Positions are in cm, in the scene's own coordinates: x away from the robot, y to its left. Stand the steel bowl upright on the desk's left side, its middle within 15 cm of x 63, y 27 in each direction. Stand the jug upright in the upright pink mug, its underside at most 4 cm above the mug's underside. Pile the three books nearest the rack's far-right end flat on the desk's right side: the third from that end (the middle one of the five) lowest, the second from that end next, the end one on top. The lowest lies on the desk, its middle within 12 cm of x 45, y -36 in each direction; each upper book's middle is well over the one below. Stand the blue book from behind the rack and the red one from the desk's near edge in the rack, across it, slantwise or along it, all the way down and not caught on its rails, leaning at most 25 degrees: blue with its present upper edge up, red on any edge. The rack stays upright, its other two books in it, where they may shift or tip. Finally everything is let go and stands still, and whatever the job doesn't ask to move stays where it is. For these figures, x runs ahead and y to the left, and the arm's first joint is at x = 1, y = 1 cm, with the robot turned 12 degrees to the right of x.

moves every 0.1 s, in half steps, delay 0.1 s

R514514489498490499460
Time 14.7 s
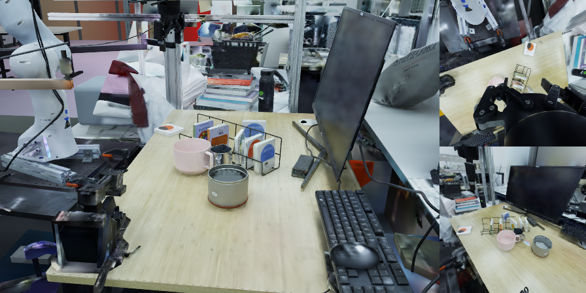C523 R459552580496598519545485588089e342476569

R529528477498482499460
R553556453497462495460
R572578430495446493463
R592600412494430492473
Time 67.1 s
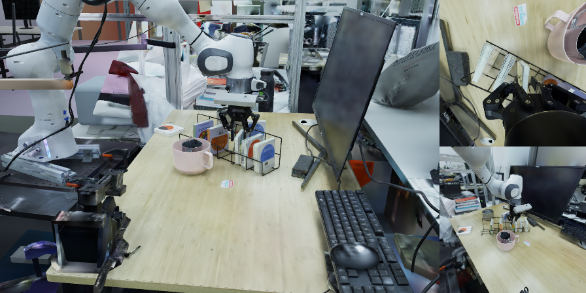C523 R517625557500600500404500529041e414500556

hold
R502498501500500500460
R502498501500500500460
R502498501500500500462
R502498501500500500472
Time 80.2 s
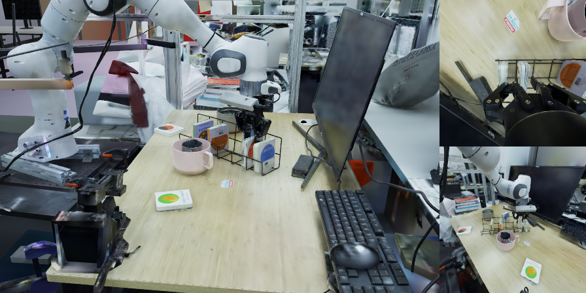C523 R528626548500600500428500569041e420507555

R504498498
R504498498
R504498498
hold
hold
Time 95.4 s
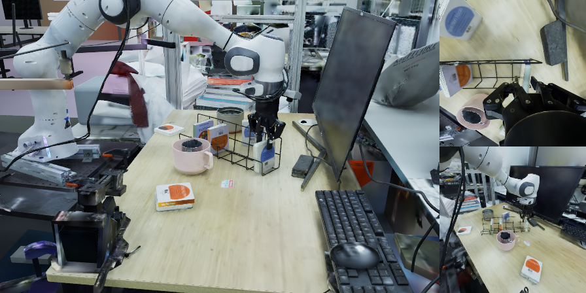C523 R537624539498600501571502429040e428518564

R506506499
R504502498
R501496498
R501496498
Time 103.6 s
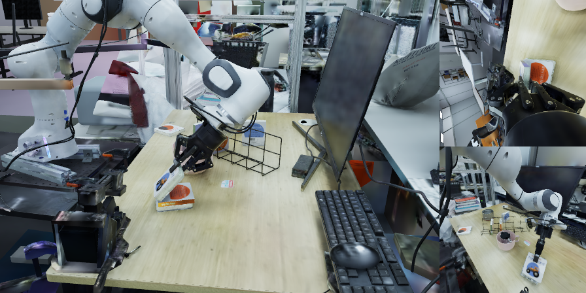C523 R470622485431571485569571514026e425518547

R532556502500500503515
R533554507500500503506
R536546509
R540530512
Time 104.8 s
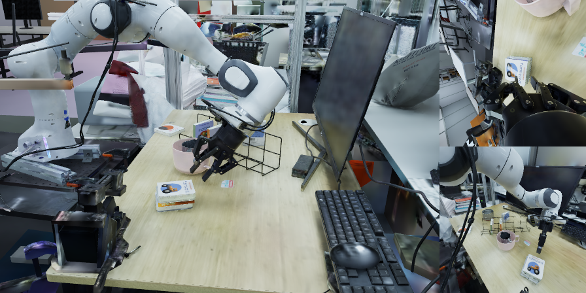C523 R486621487439578485576563516041e427524547

R521352595522474451500
R534406641523456459500
R543456669520444470500
R546498682516438477500
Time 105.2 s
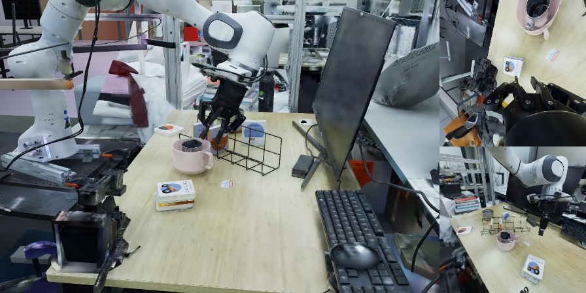C523 R497598500464592487585538536041e415502552

R547520680512434482500
R546522672511434483500
R545516663508434484500
R546508656510434485500
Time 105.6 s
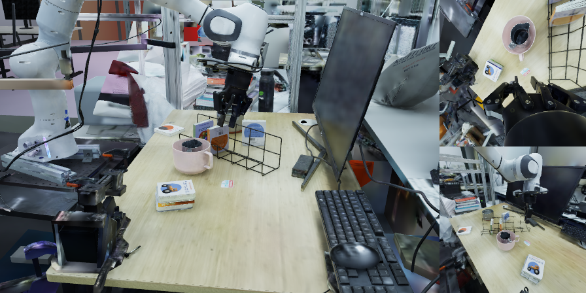C523 R508601528478596485572526564041e411497559

R547504654510434488500
R550504654512434489500
R553506654513432490500
R557508655515432491500
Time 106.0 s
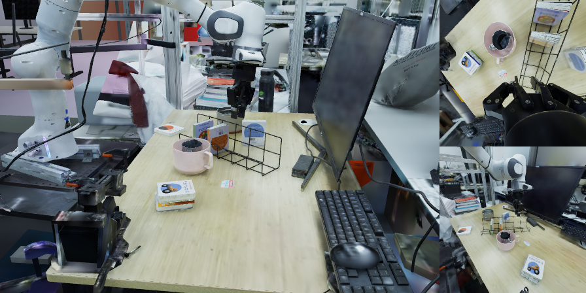C523 R516601550488598486552518584041e411496564

R564510655516432493500
R573514657519434492500
R579518660519434492500
R580548645518442494500
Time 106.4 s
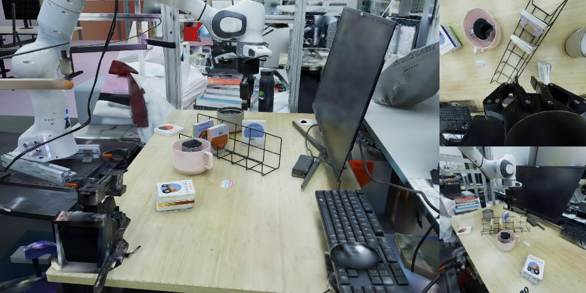C523 R525601577497600493516507598041e414499568

R577574630515448494500
R556590587511466496500
R534596551507480498500
R519568521504490498500
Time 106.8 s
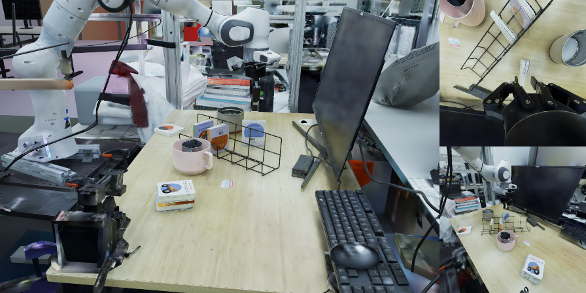C523 R532609592499600498497502600041e420506571

R511536509501494498500
R508510506
R506498505
R505498507
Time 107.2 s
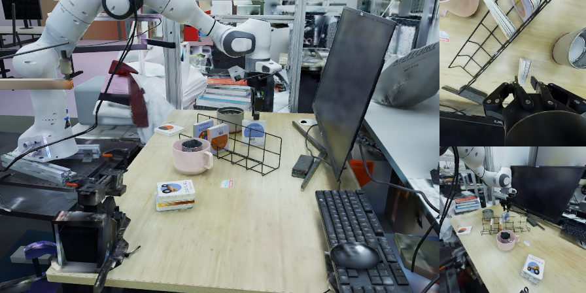C523 R534616593499600499494501600041e423510571

R501500506
R501502506
R499502504
hold
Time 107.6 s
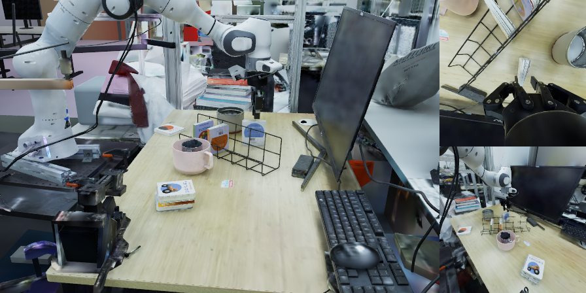C523 R534616594500600500493500600041e423510571

hold
hold
R500504497
hold
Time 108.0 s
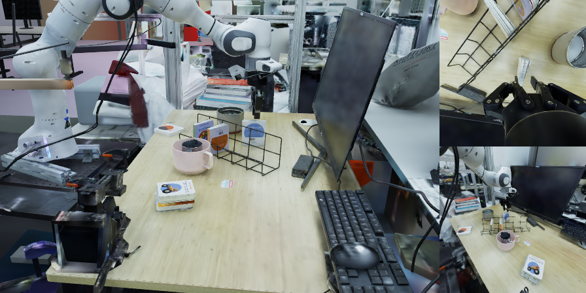C523 R534616594500600499493501600041e423510571

hold
hold
hold
hold
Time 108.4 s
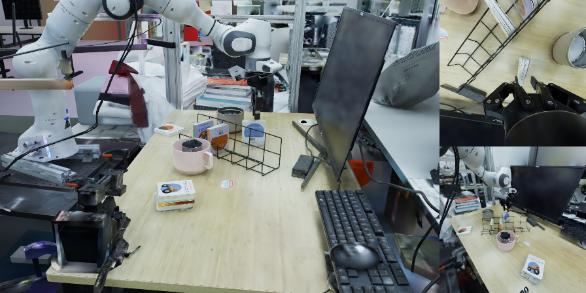C523 R534616594500600499493501600041e423511571

hold
R496500499500508500507
R493502499500514500507
R488504498500520500505
R486504499502520501500
R490514500500516500500
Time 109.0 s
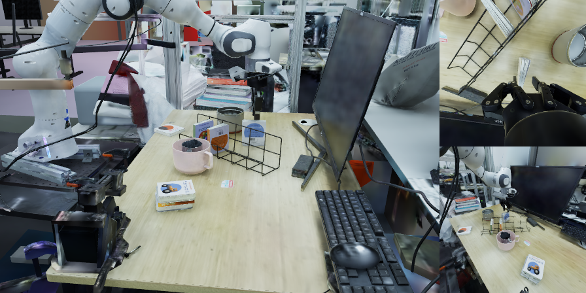C523 R534617594500600499498501600048e423511571

R496522499500512500500
R497530500500508500500
R497536500500506500500
R494540498500506500500
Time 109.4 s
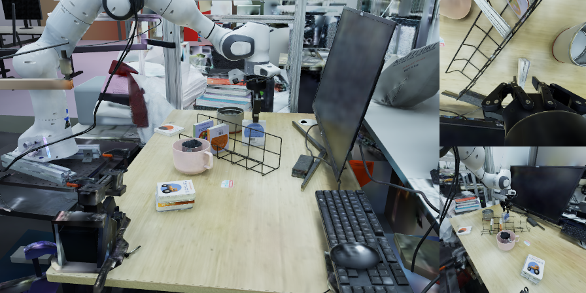C523 R533621594500600500500500600047e423511571

R490540497500506500500
R491526495500506500500
R493514497500506500500
R495502496500506500500
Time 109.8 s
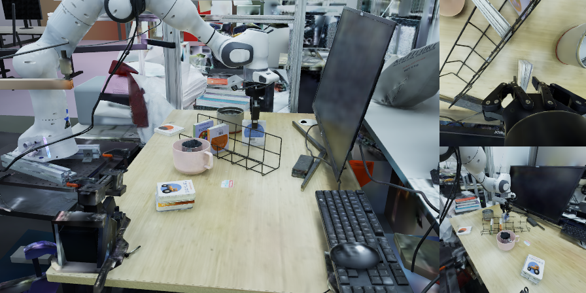C523 R533625594500600500500500600047e424513571

R497498497500506500500
R497496497500506500500
R497496497
R497496497
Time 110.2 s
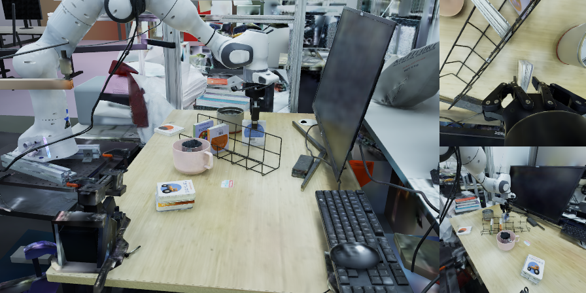C523 R533626594500600500502500600047e424513571

R496496499
R496496502
R495496503
R495496503
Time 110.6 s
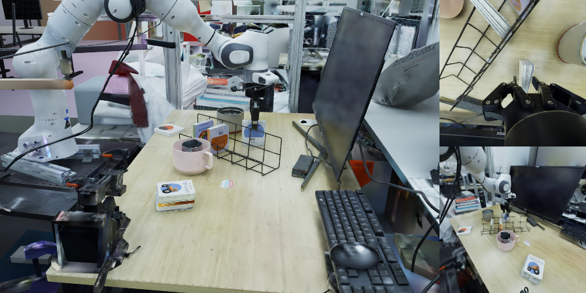C523 R533626593500600500503500600047e424513571

R496496502
R497496500
hold
hold
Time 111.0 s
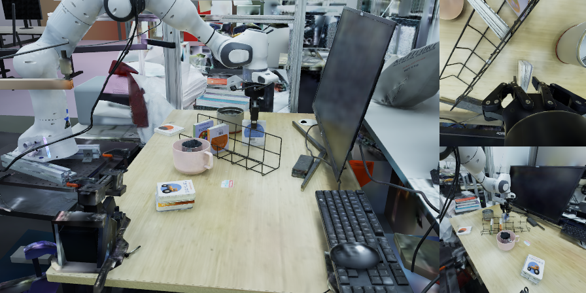C523 R532625594500600500503500600047e424512572

hold
hold
hold
R502502501500500500460
R502502501500500500460
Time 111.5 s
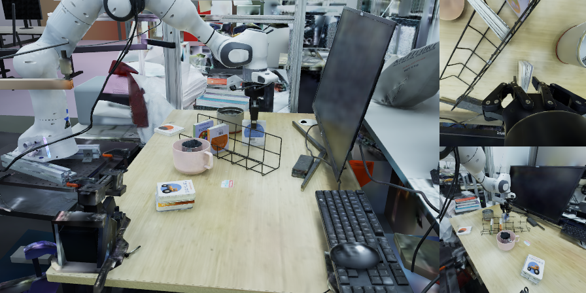C523 R532625594500600500503500600045e424512572

R502502501500500500460
R502502501500500500465
R502502501500500500475
R501502498500500500479
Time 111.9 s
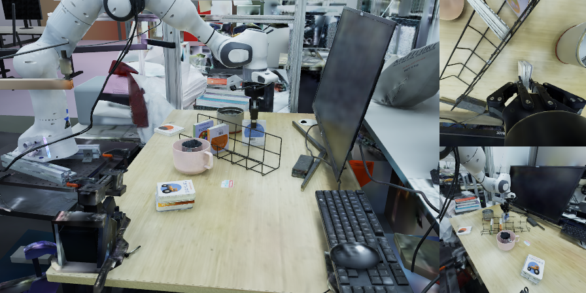C523 R532625594500600500503500600021e424512572

R501502498500500500480
R501502498500500500480
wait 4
R494476498
R490452497
R490420497
R488394498
R484358497
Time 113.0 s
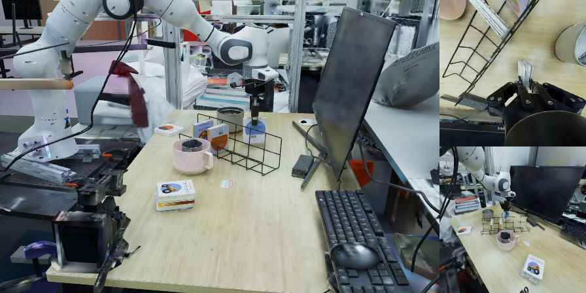C523 R533621594502600500503500600021e422510572

R484336500
R484324485501506506490
R486324470502514504490
R486378422502538504490
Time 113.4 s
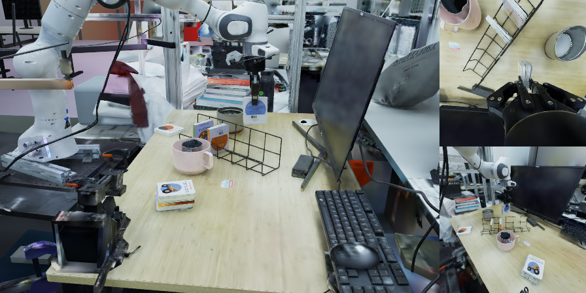C523 R532599592502600499505501600021e417503571

R488430379502560504490
R481476346502576504490
R474502332503584505490
R467512344503580505490
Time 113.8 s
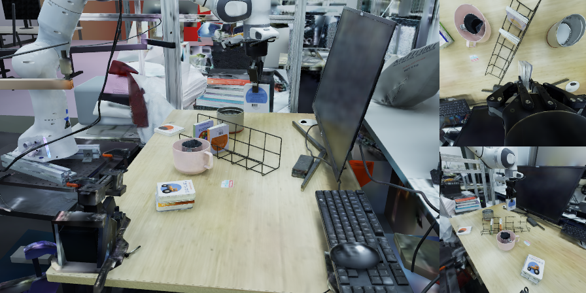C523 R531588571501600499539501592021e412498566

R467512363503576503490
R471524415502552501490
R476536460501532498490
R484528495501516498490
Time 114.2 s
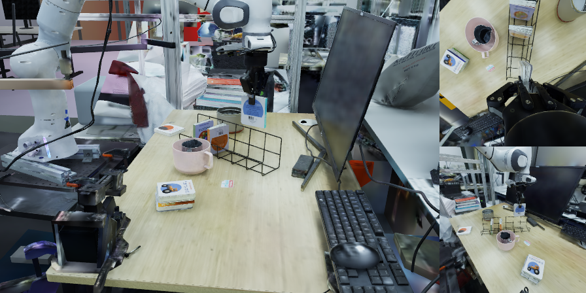C523 R528591552499600499564501577021e412497562

R487514510501508498490
R491498511
R494490511
R495488509
